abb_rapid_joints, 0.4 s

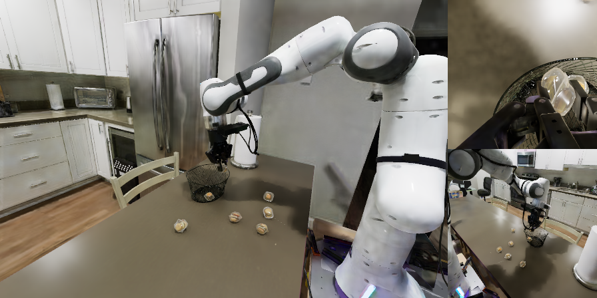R joints -11 11 3 -110 -2 108 10, 530 -84 149, -23 0 -97, 27 96 -6, 26. Camera 224 558 483, 40 -85 -33, -89 -45 7
MoveAbsJ [-11.0,10.6,2.7,-110.0,-2.1,107.7,9.7], vmax, fine, tool0;
g_MoveTo 25.8;

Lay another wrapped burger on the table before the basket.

MoveAbsJ [-11.3,1.7,2.1,-125.3,-2.0,114.6,9.3], vmax, fine, tool0;
g_MoveTo 25.7;
